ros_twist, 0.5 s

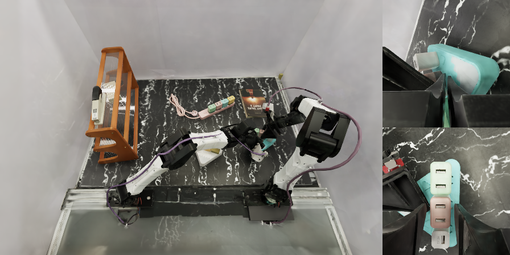R 298 -333 71, 11 71 -69, 91 -35 -21, 40. L 256 -322 54, -7 -88 -48, -47 45 -76, 0. Camera -121 9 845, 51 2 -86, 0 -100 -3

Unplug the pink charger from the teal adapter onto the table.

right_twist: {linear: {x: -0.001, y: 0.000, z: -0.001}, angular: {x: 0.00, y: 0.00, z: 0.00}}
right_gripper: {position: 0.041}
left_twist: {linear: {x: 0.000, y: 0.000, z: 0.001}, angular: {x: -0.02, y: -0.01, z: 0.00}}
left_gripper: {position: 0.000}
